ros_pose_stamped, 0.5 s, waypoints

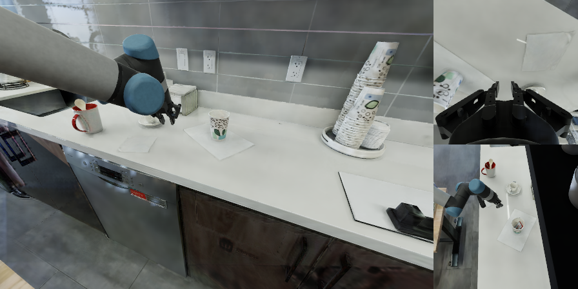R 665 -43 98, 43 15 -89, -31 95 1, 30. Camera 155 -443 385, 79 30 -53, 37 -93 3
pose: {position: {x: 0.6655, y: -0.0434, z: 0.0978}, orientation: {x: -0.154, y: 0.960, z: 0.041, w: 0.230}}
gripper: {position: 0.0297}

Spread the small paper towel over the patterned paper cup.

pose: {position: {x: 0.6131, y: 0.0122, z: 0.0565}, orientation: {x: -0.181, y: 0.968, z: 0.031, w: 0.170}}
